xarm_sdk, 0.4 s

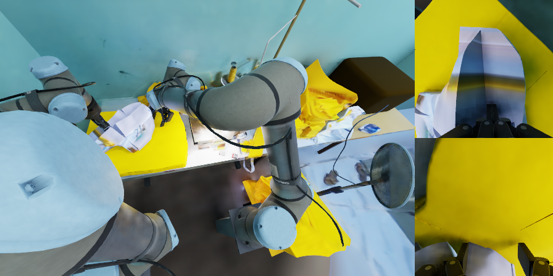R 578 98 57, -38 43 -82, -76 -65 0, 64. L 518 313 133, 0 -1 -100, 75 66 -1, 0. Camera 69 4 740, 46 -19 -86, -22 -97 10
right.set_servo_cartesian([577.9, 97.7, 57.1, 179.7, 35.1, -49.4])
right.set_gripper_position(625)
left.set_servo_cartesian([518.3, 312.5, 132.8, -179.6, 0.2, 131.1])
left.set_gripper_position(0)

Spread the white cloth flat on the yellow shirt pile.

right.set_servo_cartesian([573.2, 91.6, 57.4, 180.1, 34.7, -48.6])
right.set_gripper_position(621)
left.set_servo_cartesian([507.2, 301.2, 133.0, -179.6, 0.2, 131.0])
